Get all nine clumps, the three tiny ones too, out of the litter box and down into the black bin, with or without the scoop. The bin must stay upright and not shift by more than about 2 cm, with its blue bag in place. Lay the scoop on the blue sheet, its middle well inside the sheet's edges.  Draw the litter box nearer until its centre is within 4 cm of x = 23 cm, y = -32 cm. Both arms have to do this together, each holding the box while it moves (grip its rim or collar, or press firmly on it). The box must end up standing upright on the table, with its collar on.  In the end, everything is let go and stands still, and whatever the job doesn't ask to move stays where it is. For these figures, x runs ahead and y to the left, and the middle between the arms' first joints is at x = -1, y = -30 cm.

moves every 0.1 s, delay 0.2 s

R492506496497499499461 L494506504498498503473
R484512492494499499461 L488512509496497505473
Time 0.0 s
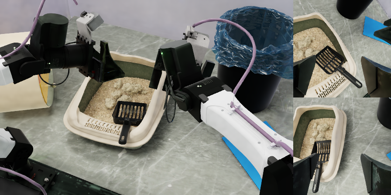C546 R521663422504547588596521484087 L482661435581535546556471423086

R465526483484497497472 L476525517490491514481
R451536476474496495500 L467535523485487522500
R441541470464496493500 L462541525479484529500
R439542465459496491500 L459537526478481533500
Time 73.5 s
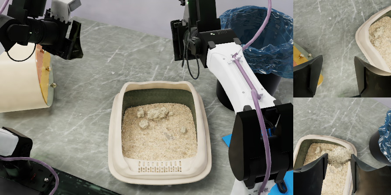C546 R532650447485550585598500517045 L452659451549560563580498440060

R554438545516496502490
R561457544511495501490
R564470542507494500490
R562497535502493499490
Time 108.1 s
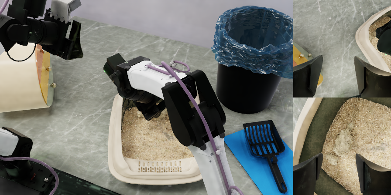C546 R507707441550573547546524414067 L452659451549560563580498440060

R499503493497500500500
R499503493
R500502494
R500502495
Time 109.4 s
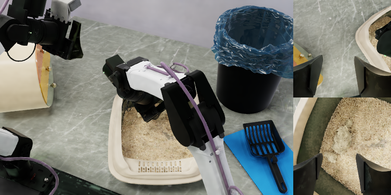C546 R506709439550575544545522413071 L452659451549560563580498440060

R516521514502509500500
R516516516503507501500
R512507515505505501500
R508502514505503502500
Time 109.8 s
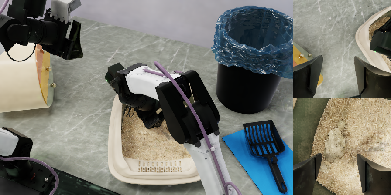C546 R510718439554575538539517410071 L452659451549560563580498440060

R506500511504502501500
R506500508503502501500
R507500507503501500500
R507500506
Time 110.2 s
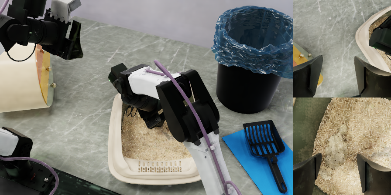C546 R510718441553575539538520410071 L452659451549560563580498440060

R507499506
R507498506
R506498506
R506498505
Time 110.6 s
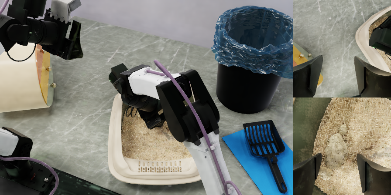C546 R510719441553575540538521410071 L452659451549560563580498440060

R506498505
R505499504
R504499502
R503499500
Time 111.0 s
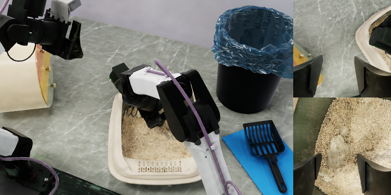C546 R511718443553574541537522410071 L452659451549560563580498440060

hold
hold
hold
hold
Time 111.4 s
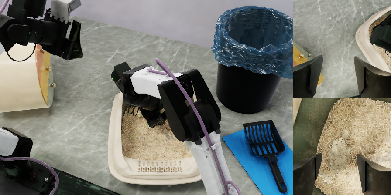C546 R512718443553574541537523410071 L452659451549560563580498440060

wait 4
R500500499499500500460
R500500499499500500460
R499499500500500500460
R496498501500500501461
R495498500500499501461
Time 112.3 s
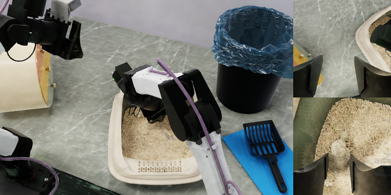C546 R513719443554574540536523410040 L452659451549560563580498440060

R495498500500499501461
R493486500
R491475499
R492450495501498500490
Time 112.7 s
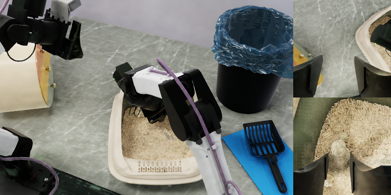C546 R513719443554574540536522409040 L452659451549560563580498440060

R491426493502496501490
R503408485502493499490
R516395478502491497490
R531392474503489493490
